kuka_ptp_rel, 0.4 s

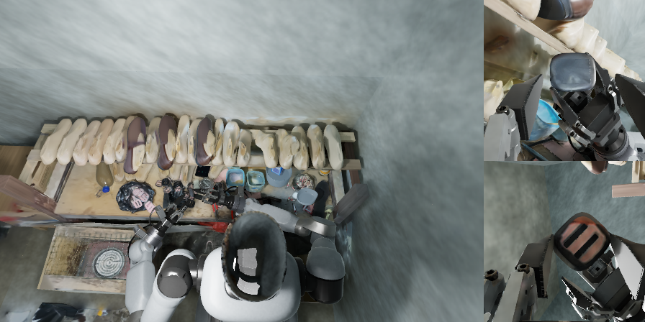R joints -27 74 -50 73 126 -25 -44, 368 261 230, 8 92 39, -9 39 -91, 50. L joints 105 -64 -57 -107 -66 7 58, 338 289 234, 78 -60 18, -58 -59 57, 63. Camera -82 22 1340, 49 2 -87, 3 -100 0

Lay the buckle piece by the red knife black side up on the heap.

R: PTP_REL {A1 0.04, A2 0.06, A3 -0.03, A4 -0.03, A5 0.13, A6 0.00, A7 -0.06}
R: GRIP(25.6)
L: PTP_REL {A1 -1.52, A2 0.38, A3 1.57, A4 -0.32, A5 0.28, A6 -0.02, A7 -1.94}
L: GRIP(62.5)
